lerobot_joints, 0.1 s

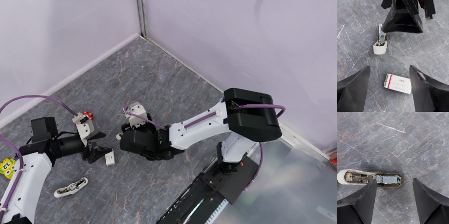R joints 43 87 39 0 50 40, 317 -161 70, 83 -26 -49, -29 -96 1, 54. L joints -29 124 95 -38 63 64, 344 -46 105, -28 -87 -41, -95 31 0, 58. Camera -1 8 805, 34 -36 -87, -72 -70 1
{"right_j1.pos": 43.0, "right_j2.pos": 87.2, "right_j3.pos": 38.6, "right_j4.pos": 0.4, "right_j5.pos": 50.0, "right_j6.pos": 39.8, "right_grip.pos": 64, "left_j1.pos": -29.2, "left_j2.pos": 123.8, "left_j3.pos": 95.5, "left_j4.pos": -37.5, "left_j5.pos": 62.8, "left_j6.pos": 63.7, "left_grip.pos": 68}

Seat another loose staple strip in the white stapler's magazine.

{"right_j1.pos": 43.0, "right_j2.pos": 87.1, "right_j3.pos": 40.1, "right_j4.pos": -0.6, "right_j5.pos": 51.5, "right_j6.pos": 39.7, "right_grip.pos": 64, "left_j1.pos": -29.2, "left_j2.pos": 123.8, "left_j3.pos": 95.5, "left_j4.pos": -37.5, "left_j5.pos": 62.8, "left_j6.pos": 63.7, "left_grip.pos": 68}
